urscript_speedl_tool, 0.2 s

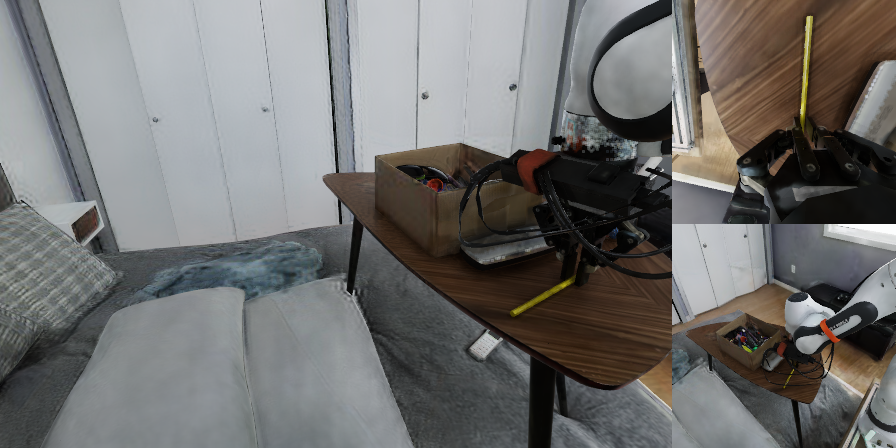R 308 305 463, 4 100 3, -53 0 85, 16. Camera 319, -2 42 91, 100 5 0

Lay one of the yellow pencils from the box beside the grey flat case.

speedl(in_tool([0.000, -0.002, -0.011, 0.01, 0.00, 0.01]), a=5)
rq_move(184)
